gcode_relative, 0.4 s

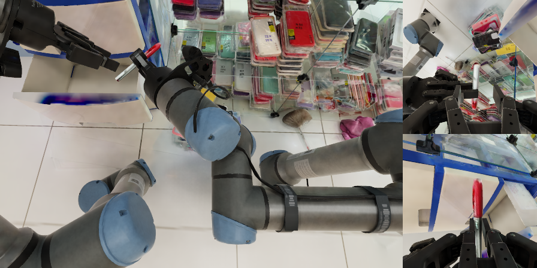R 308 123 538, 71 59 -38, -17 -38 -91, 13. L 285 178 572, 15 -59 -79, 72 61 -32, 50. Camera -4 -40 945, 33 1 -94, 6 -100 1

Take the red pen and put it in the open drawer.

T1 G91 G1 X3.8 Y12.8 Z31.9 A-0.2 B0.1 C-0.6 S0.0
T2 G91 G1 X0.0 Y0.0 Z0.0 A0.0 B0.0 C0.0 S49.8
